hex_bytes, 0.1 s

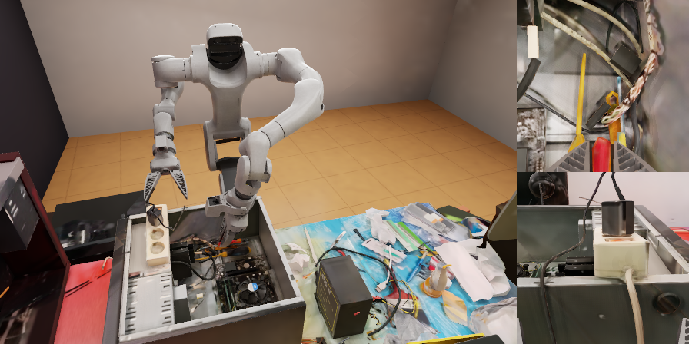R -306 712 888, 18 35 -92, -98 0 -20, 119. L -118 832 805, -31 94 11, -22 -18 96, 15. Base. Camera 896, 0 56 83, 100 0 0

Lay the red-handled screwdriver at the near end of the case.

80080080080080080002E7FA7FA82C7F68007F6FFF800800800
